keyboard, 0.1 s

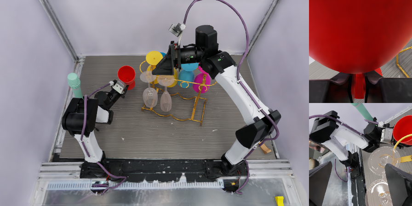R -2 548 466, -99 14 4, 12 58 80, 86. L -161 813 597, 60 -12 79, 78 31 -54, 10. Camera 965, -2 87 50, 100 2 0

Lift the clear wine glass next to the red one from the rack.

R> d2 f3 i2 l1 L> d2 f6 w13 k1 q1 l1 x10
